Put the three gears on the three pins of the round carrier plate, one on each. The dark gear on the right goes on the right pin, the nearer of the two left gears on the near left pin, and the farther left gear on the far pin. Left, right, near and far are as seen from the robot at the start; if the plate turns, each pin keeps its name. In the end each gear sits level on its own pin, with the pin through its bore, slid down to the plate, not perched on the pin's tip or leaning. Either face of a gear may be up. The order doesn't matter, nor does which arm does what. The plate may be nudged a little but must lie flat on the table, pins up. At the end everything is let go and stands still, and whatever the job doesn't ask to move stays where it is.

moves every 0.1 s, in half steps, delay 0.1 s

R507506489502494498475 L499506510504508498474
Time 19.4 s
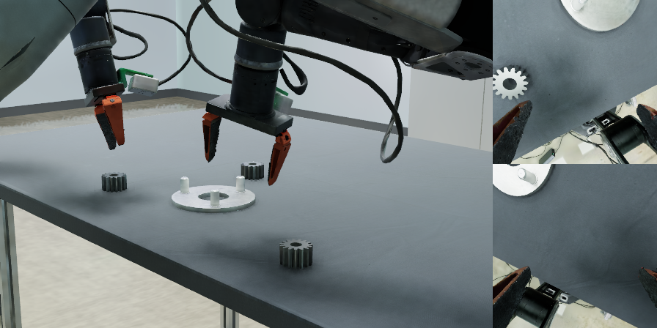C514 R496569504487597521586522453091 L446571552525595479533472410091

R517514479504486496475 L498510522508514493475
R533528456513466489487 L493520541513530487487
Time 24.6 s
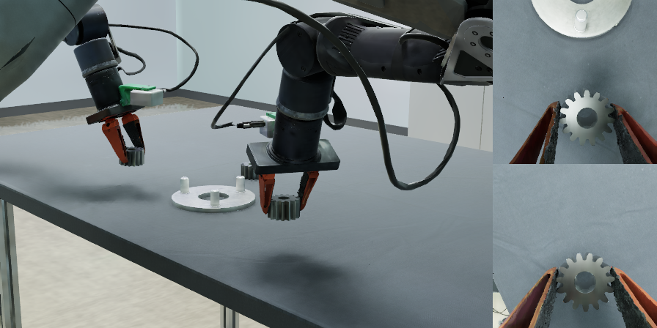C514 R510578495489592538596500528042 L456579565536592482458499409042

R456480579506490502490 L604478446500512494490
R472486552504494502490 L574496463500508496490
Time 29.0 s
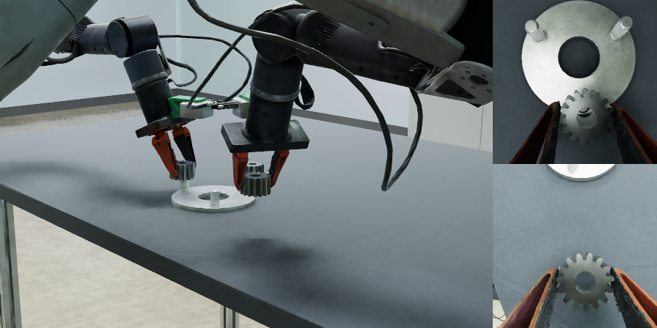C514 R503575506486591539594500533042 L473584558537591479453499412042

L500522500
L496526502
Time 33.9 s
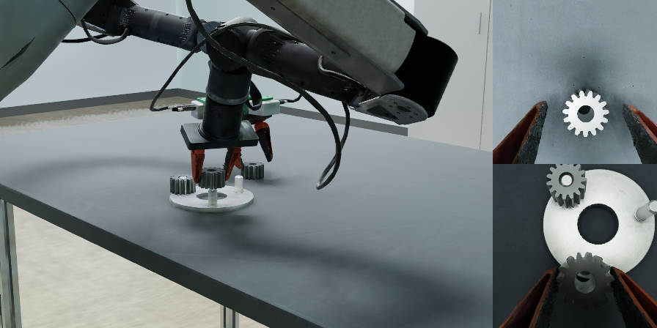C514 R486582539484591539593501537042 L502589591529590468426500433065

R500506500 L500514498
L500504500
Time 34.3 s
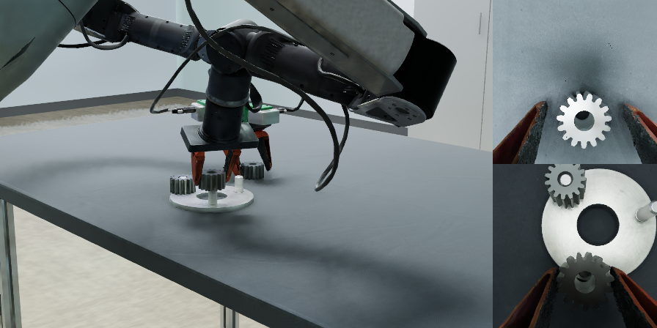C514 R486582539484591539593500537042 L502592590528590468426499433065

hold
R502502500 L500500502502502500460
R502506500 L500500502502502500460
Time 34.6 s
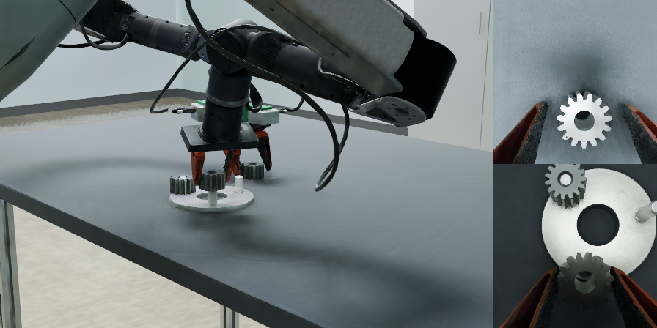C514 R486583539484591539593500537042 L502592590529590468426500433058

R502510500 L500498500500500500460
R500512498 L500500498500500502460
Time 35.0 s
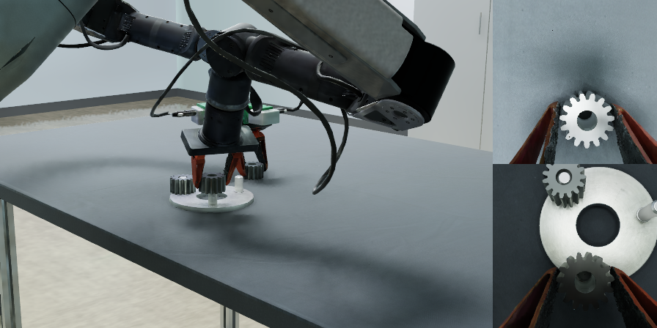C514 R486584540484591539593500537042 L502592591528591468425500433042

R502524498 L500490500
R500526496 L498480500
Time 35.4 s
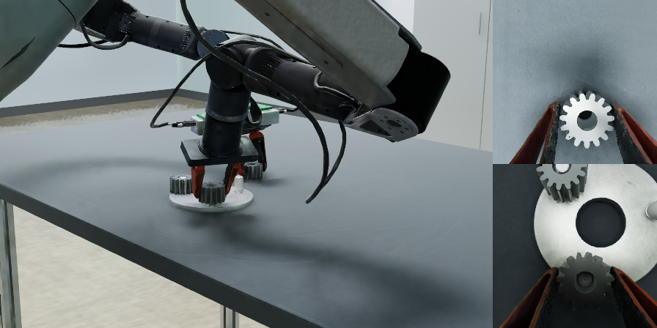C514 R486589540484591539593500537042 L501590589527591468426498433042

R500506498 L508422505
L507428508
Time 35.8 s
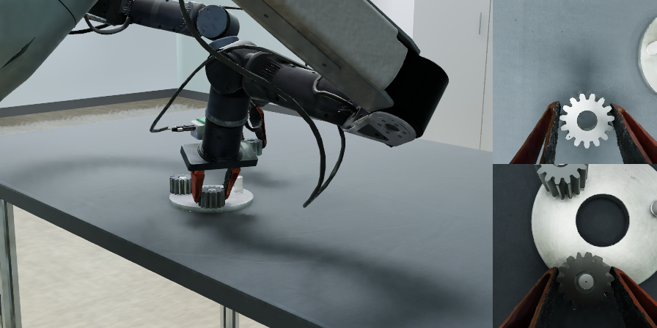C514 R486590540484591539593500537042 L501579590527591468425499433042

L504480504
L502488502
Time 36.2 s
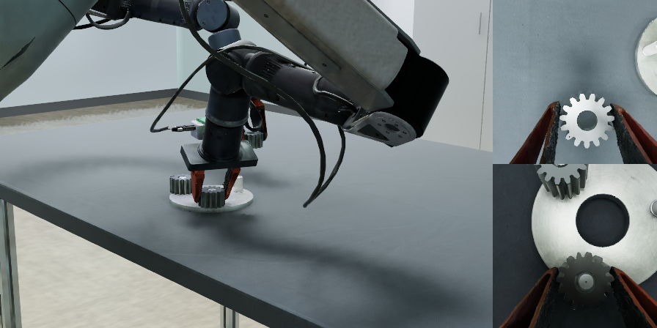C514 R486590540484591539593500537042 L502577590528591468425499433042

L502492500
L502492500
L502494502
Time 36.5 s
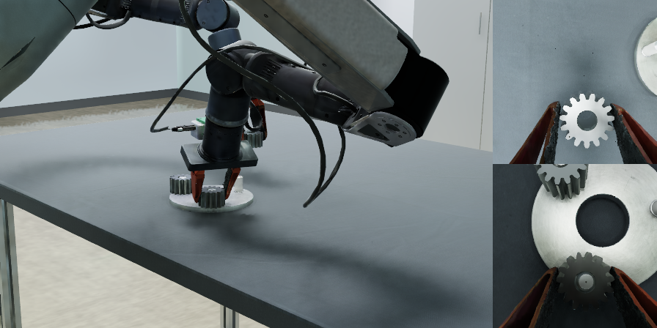C514 R486590540484591539593500537042 L502577590528591468425500433042

L502496500
hold
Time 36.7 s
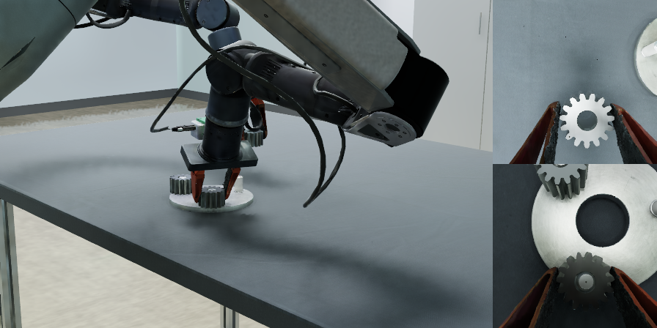C514 R486590540484591539593500537042 L502576590528591468425500433042

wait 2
R500500500500500500525
R500500500500500500525
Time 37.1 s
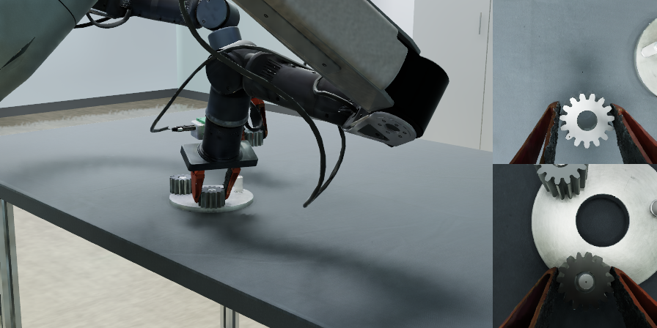C514 R486590540484591539593500537043 L502576590528591468425500434042

R500500500500500500521
hold
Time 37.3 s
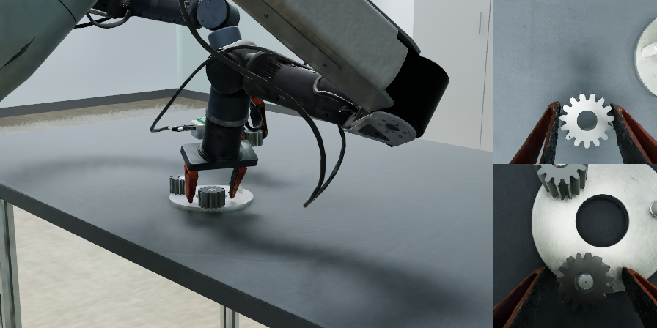C514 R486590540484591539593500537064 L502576590528591468425500433042

hold
hold
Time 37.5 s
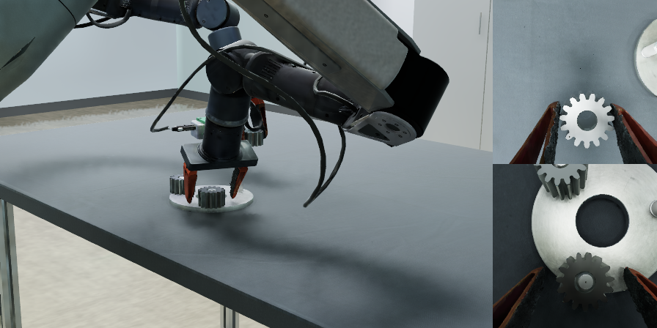C514 R486590540484591539593500537065 L502576590528591468425500433042

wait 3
R500490500
R500478500
R504452496 L497498486500504500490
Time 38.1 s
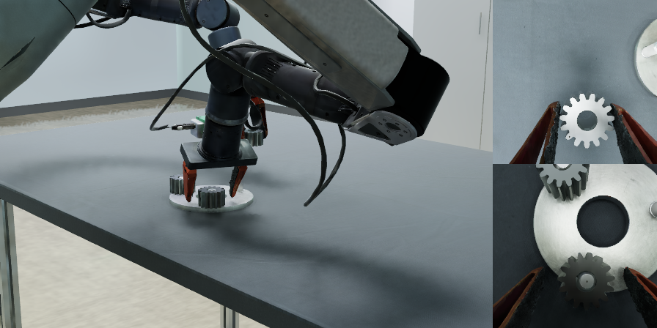C514 R485588540483591539593501537065 L502576590528591468425500433042

R507432489 L494498472500510500490
R520436465 L487500437500530502490
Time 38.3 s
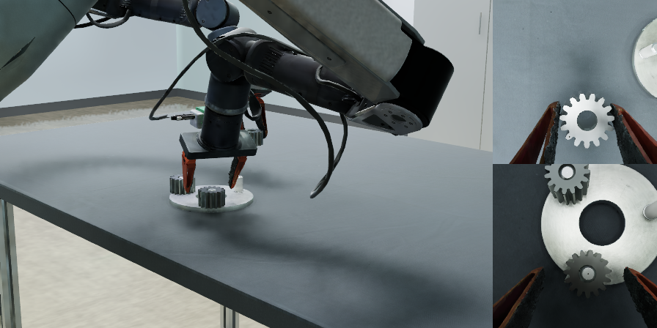C514 R485583538483591539593502537065 L501576589528590468424500434042

R532452442 L479502407500548502490
R542472417 L479502381498556502490
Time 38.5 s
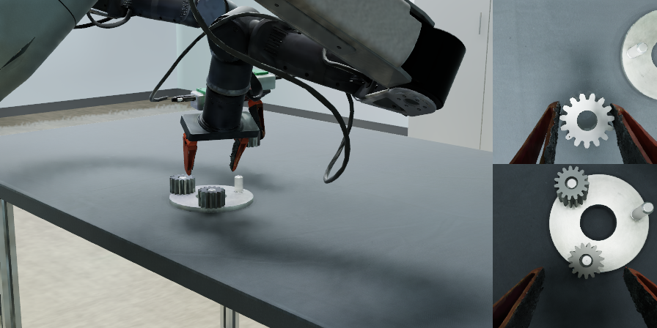C514 R486577535483590540592501538065 L500575584524591466417501444042

R548482408 L477502373498560502490
R542488419 L481516399498542502490
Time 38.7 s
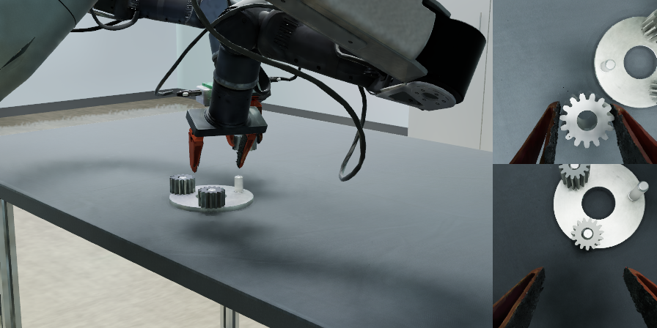C514 R490574527483590540592501538065 L498575573517591462408500461042

R535492433 L488530423498522502490
R521496456 L491536459498510502490
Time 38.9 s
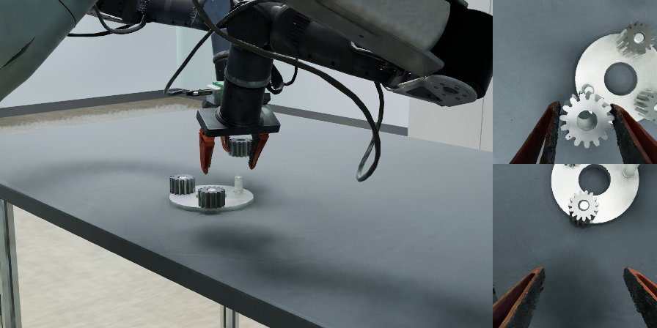C514 R494573519484591539593500538065 L497576563512591459404500473042

R514498471 L491534481
R505500486 L494522494
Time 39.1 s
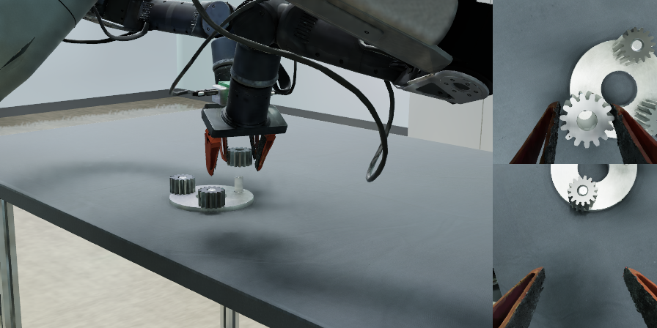C514 R496572515484591539593500537065 L496579560510591459403500476042

R502500494 L496512498
L498508498
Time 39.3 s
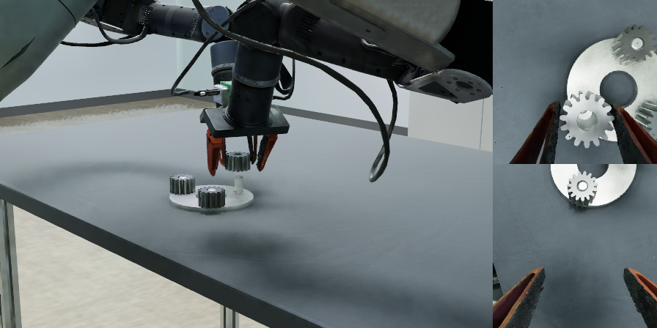C514 R496572514484591539593500537065 L496580560510591459403500476042

L498506498
L498506498
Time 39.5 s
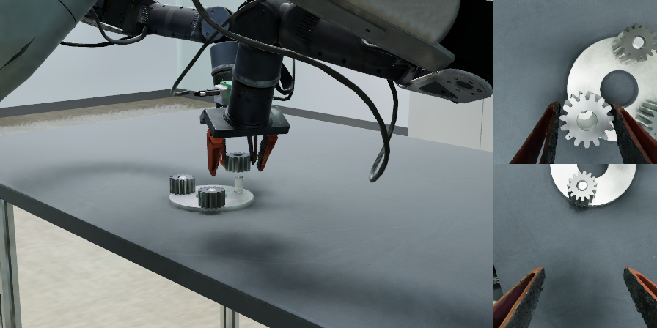C514 R496572514484591539593500537065 L496581560510591459403500476042

L500502500
hold
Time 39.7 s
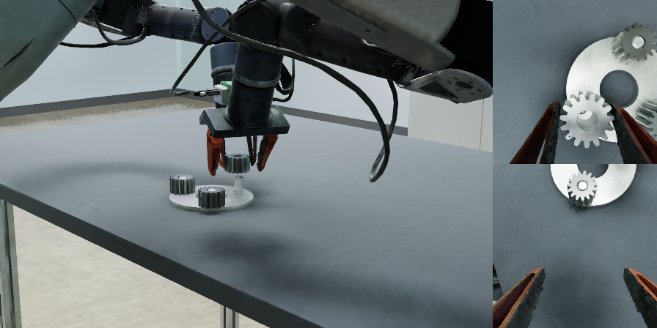C514 R496572514484591539593500537065 L495581560510591459403499476042

hold
hold
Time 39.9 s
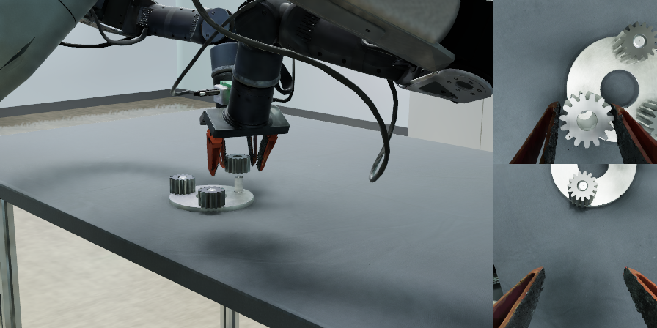C514 R496572514484591539593500537065 L496581560510591459403499476042

hold
L500502498
L502502498
L502506498
L500508498
L500506500
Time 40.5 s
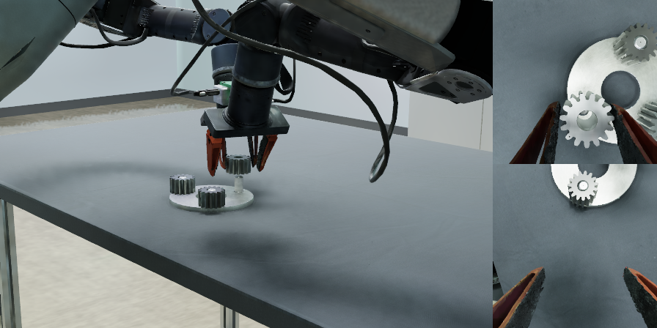C514 R496572514484591539593500537065 L496582560510591459403499476042

hold
hold
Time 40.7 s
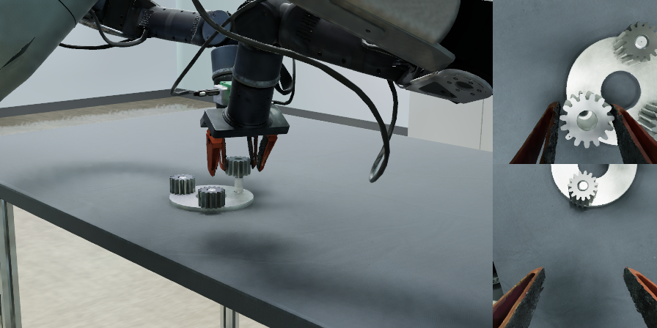C514 R496572514484591539593500537065 L496582560510591459403499476042

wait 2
L500504500
L500506500
L500508500
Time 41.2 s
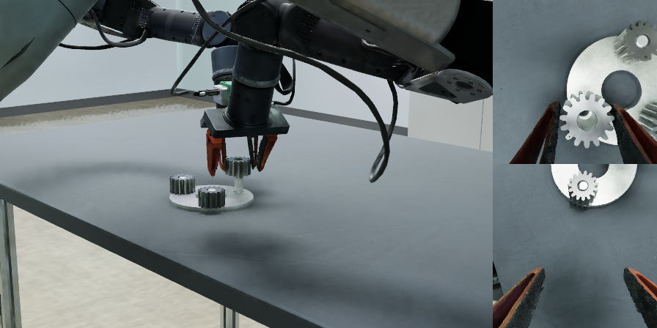C514 R496572514484591539593500537065 L496583560510591459403499476042

L502508498
L502510498
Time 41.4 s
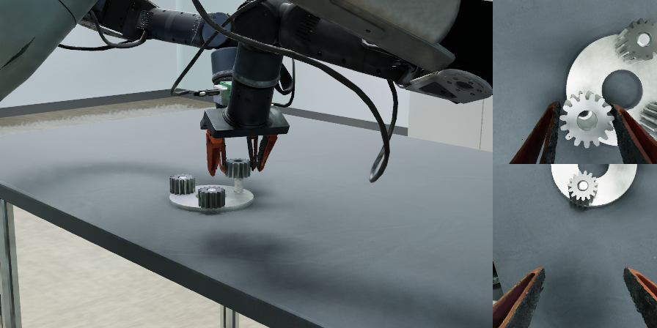C514 R496572514484591539593500537065 L496583560510591459403499476042

L500510498
L500516500
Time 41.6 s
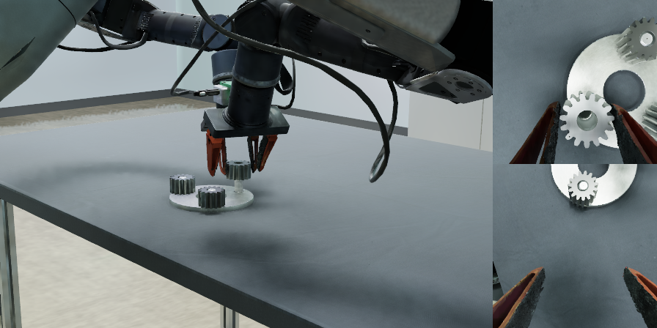C514 R496572514484591539593500537065 L496584560510591459403499476042

L500522500
L500524498
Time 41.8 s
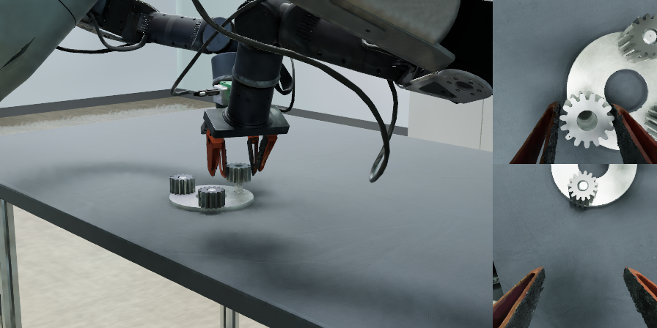C514 R496572514484591539593500537065 L496586560510591459403499476042

L498522498
L498516498
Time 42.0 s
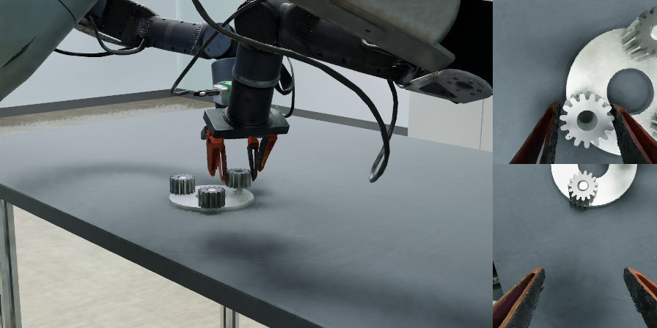C514 R496572514484591539593500537065 L496588560510591459403500476042

L500512498
L500506498
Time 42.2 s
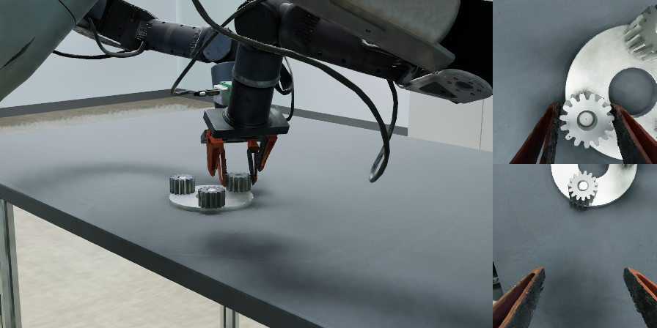C514 R496572514484591539593500537065 L496589560510591459403499476042

hold
hold
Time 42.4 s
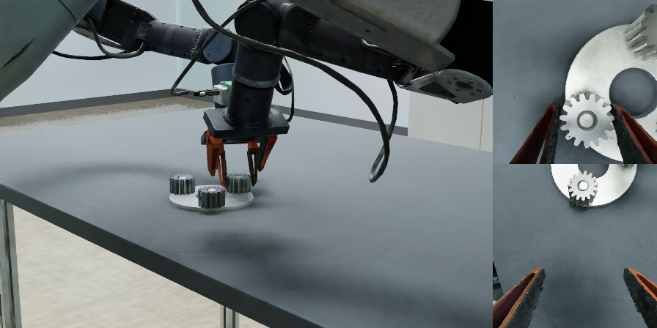C514 R496572514484591539593500537065 L496590560510591459403499476042

hold
L500500500500500500524
L500500500500500500524
L500500500500500500520
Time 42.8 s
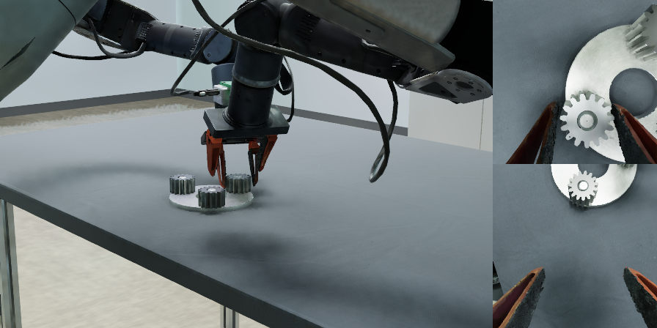C514 R496572514484591539593500537065 L496590560510591459403500476053

hold
hold
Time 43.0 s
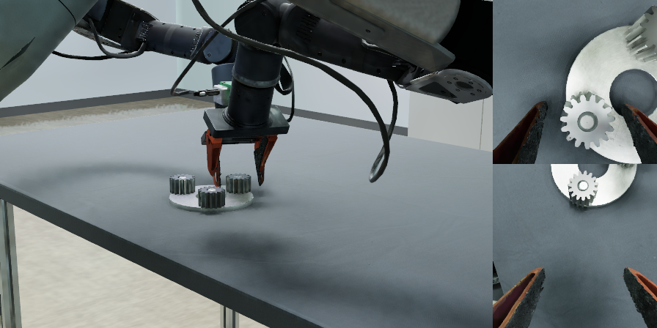C514 R496572514484591539593500537065 L496590560510591459403500476065

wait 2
L498488502
L498476502
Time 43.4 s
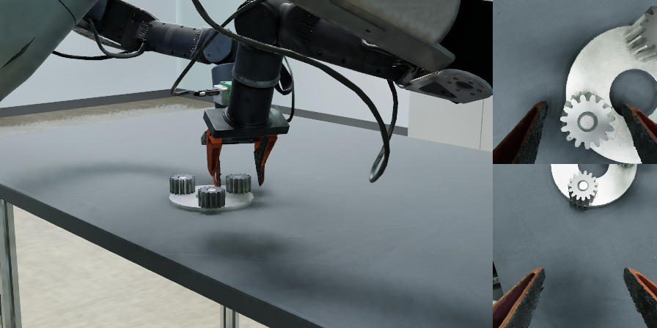C514 R496572514484591539593500537065 L496589560510590459403500476065

L498446506
L499422512
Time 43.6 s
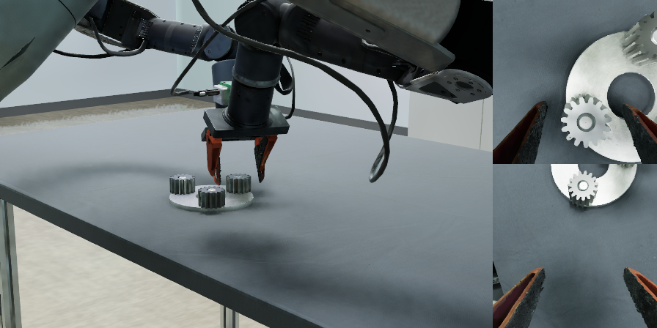C514 R496572514484591539593500537065 L496585559509590458403499476065

L496424532
L493438547
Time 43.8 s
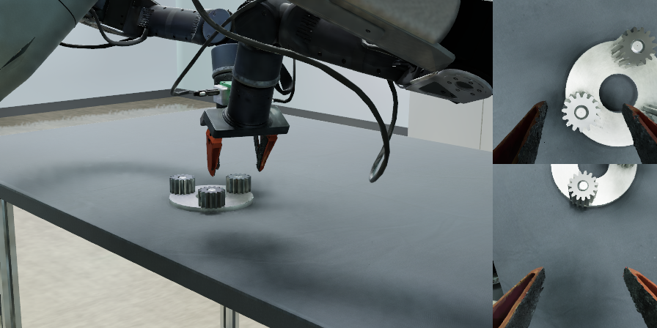C514 R496572514484591539593500537065 L496579560509590457403499476065

L491462545
L494478534
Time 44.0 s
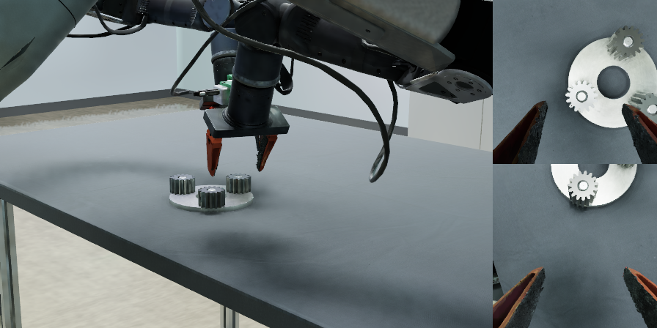C514 R496572514484591539593500537065 L495573565510590458403500476065

L495490516
L496496506
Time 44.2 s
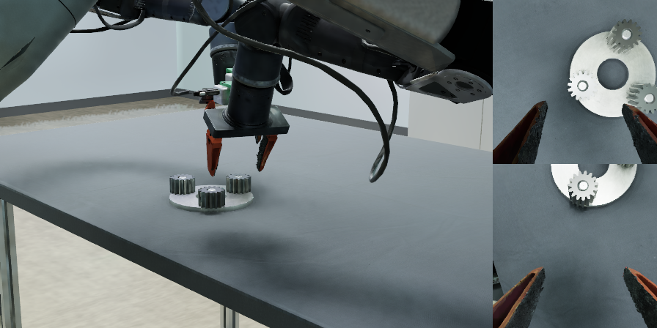C514 R496572514484591539593500537065 L495572566510590458403500476065

hold
hold
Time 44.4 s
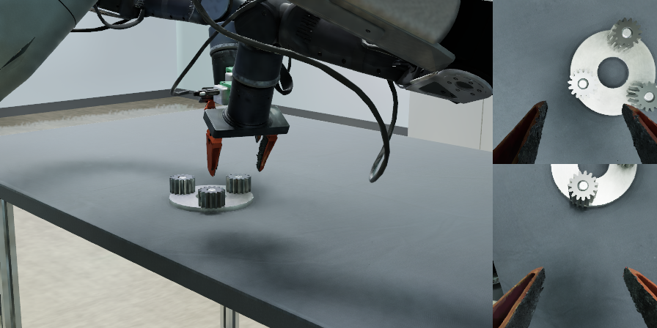C514 R496572514484591539593500537065 L495572567510590458403500476065

hold
hold
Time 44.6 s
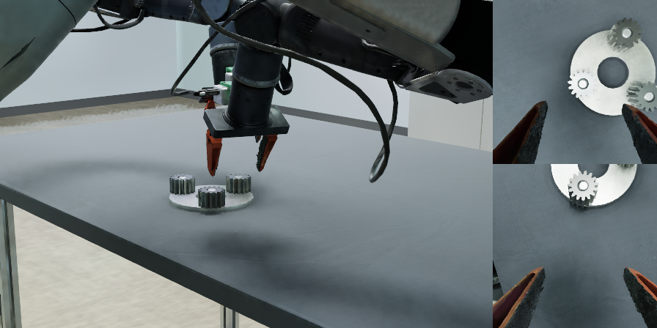C514 R496572514484591539593500537065 L495572567510590458403500476065

hold
hold
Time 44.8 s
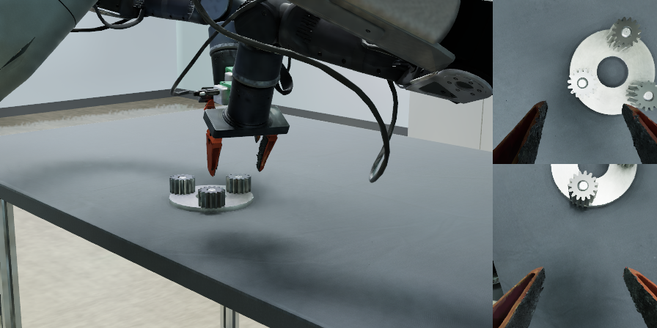C514 R496572514484591539593500537065 L494572567510590458403500476065

hold
hold
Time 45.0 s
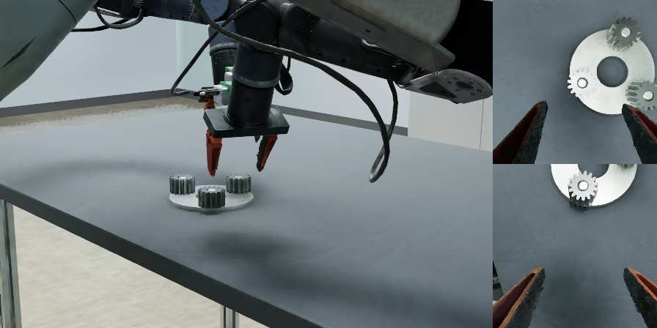C514 R496572514484591539593500537065 L494572567510590459403500476065

hold
hold
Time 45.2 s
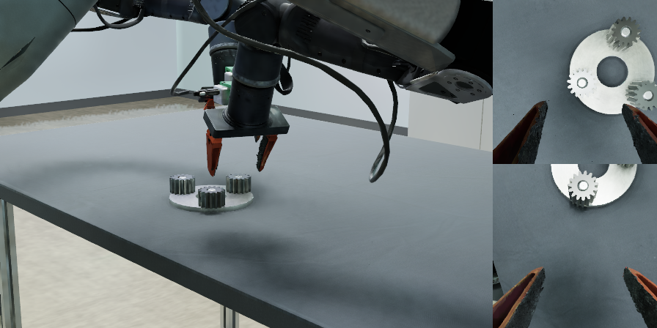C514 R496572514484591539593500537065 L494572567510590459403500476065

hold
hold
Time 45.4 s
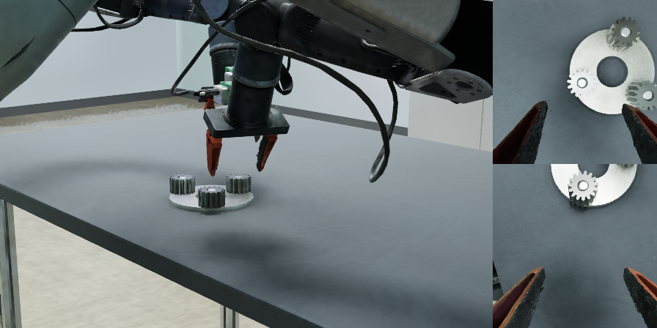C514 R496572514484591539593500537065 L494572567510590459403500476065

done
